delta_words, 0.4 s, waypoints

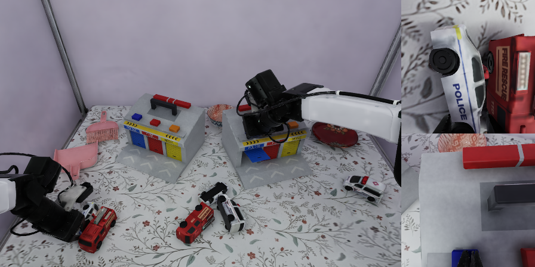R 150 510 628, -15 78 60, 97 -1 25, 0. L -322 631 368, 19 96 20, 93 -11 -35, 34. Camera 657, -1 64 77, 100 1 0

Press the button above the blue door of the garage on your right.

R right 3 up 25 away 3 tipaway 1 cw 1 L left 2 down 3 away 5 tipaway 1 ccw 1 tipleft 2 close 1
